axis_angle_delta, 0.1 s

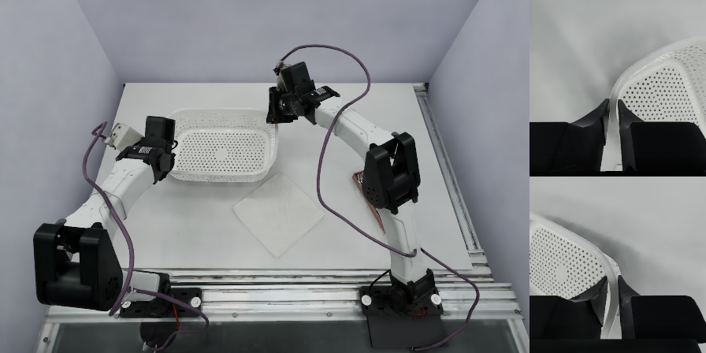R 510 18 126, 57 45 -68, 33 -89 -32, 14. L 339 335 129, 50 50 -71, 84 -47 26, 13. Camera -114 43 856, 50 -1 -87, -1 -100 0

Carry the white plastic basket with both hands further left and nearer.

right position: -0.4 2.6 -1.8; rotation: -0.22 0.06 0.97 7.2; gripper: 0.0
left position: -2.0 1.9 -0.6; rotation: 0.32 0.00 0.95 4.7; gripper: 0.0
